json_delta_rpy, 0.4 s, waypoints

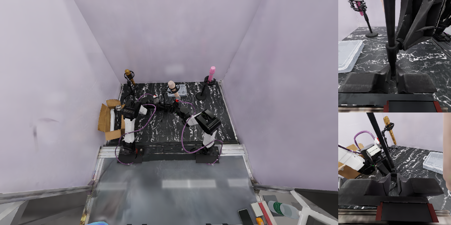R 356 20 152, 70 72 4, 70 -67 -25, 21. L 375 33 78, -2 -100 1, -100 2 -1, 13. Camera -197 -22 977, 50 2 -87, 1 -100 -2

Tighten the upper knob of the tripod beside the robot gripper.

{"right": {"position": {"x": 0.8, "y": -4.2, "z": -0.9}, "rotation": {"roll": 0.7, "pitch": 0.6, "yaw": -1.9}, "grip": 0.46}, "left": {"position": {"x": -16.2, "y": 2.1, "z": -25.1}, "rotation": {"roll": 2.2, "pitch": 7.8, "yaw": -1.0}, "grip": 0.00}}
